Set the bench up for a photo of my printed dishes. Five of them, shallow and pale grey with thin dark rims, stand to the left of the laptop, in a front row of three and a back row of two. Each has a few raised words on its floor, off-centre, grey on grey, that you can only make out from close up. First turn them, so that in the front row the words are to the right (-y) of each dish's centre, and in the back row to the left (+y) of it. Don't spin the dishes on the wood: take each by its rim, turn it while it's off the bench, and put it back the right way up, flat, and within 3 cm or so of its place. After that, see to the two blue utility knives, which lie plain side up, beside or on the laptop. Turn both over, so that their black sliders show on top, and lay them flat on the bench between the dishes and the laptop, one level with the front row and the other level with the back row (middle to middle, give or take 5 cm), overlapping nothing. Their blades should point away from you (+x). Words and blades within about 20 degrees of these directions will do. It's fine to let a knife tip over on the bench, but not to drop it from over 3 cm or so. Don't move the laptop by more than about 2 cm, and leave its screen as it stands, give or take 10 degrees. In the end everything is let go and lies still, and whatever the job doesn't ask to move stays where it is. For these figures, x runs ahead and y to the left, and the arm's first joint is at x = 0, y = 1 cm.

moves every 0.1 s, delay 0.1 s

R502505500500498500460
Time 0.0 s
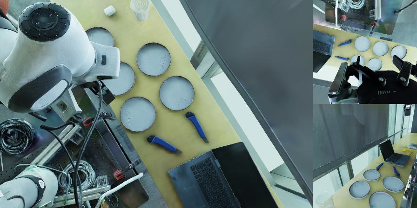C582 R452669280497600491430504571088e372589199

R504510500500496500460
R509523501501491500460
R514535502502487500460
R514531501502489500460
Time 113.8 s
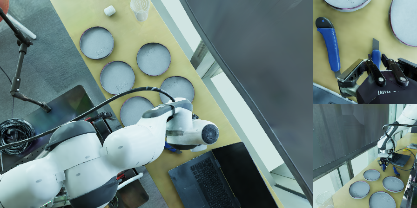C582 R525793259483598512557500582043e450650230

R499480499498500497500
R498473499496500495500
R497472499492500489500
R494474498489499484500
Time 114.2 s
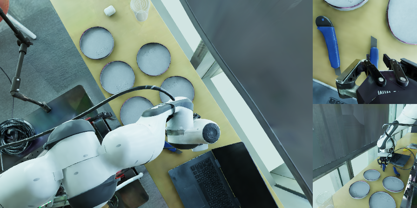C582 R528789260487599510558500582044e448648232

R491481496486499480500
R488487495484499478500
R488491493483499477506
R488492492483499476506
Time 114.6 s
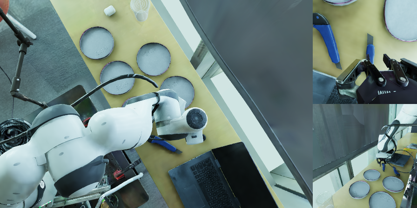C582 R529786261505600497558500581044e441644241

R490492491483498476500
R492494491483498476500
R495498490483498476500
R497501490483498476500
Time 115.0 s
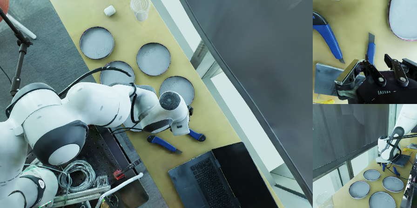C582 R527783261530593478559500581050e425647259

R499503490484497477500
R500504490485497478500
R502504489488497483500
R502504488491497487500
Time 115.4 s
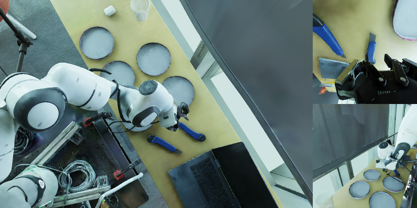C582 R526783261548581465558501581050e411657271

R503503487495498492500
R503503487498499496500
R502503488
R501503490
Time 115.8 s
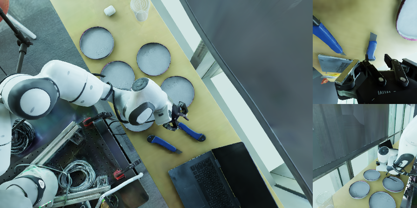C582 R527783260553575462558500582050e404664275

R499504492
R498505492
R497505493
R497505496
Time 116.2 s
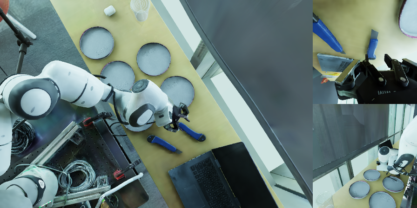C582 R528783258555575462557500582050e405665275

R497504499
R497502501
R498500502
R499499502
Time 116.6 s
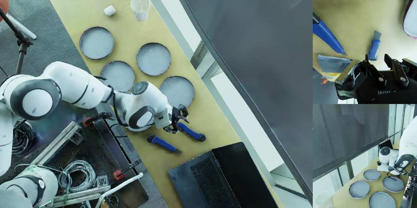C582 R527784258554575462557500582050e405665274

R499498501
R499498501
R499498501
R499498501
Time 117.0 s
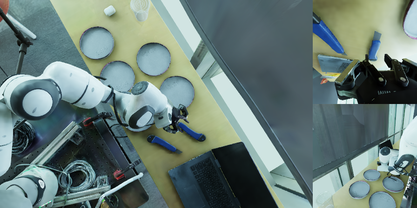C582 R527784258554575462557500582050e405665274

R499498501
hold
hold
hold
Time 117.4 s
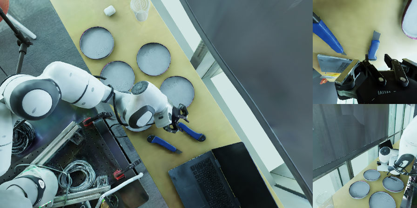C582 R527784258554575463557500582050e405664274

R499501498
R498501499
hold
hold
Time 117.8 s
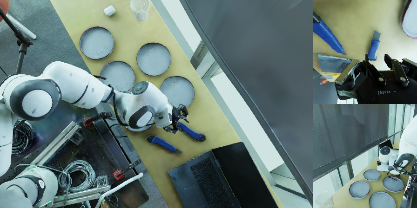C582 R527784258554576463557500582050e405664274

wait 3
R501502499
R501504499
R502511499500501500500
R503515499
R505516500500502499500
R507516501
